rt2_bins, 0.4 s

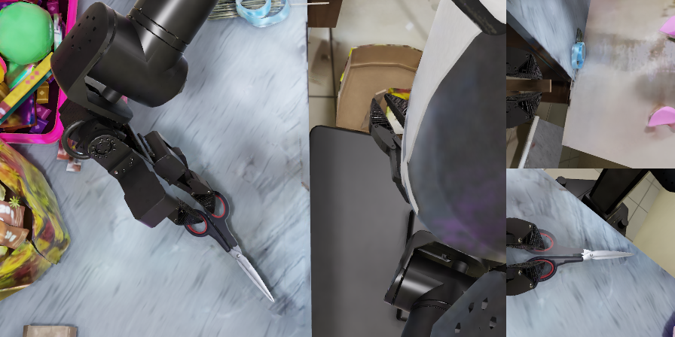R 315 73 56, -50 14 -86, 63 74 -24, 13. L 81 -151 61, 55 -81 -21, -83 -56 1, 16. Camera 202 263 966, 6 -28 -96, -98 -20 0

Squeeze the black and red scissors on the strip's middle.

0 116 98 125 141 122 207 255 128 128 128 128 128 128 251
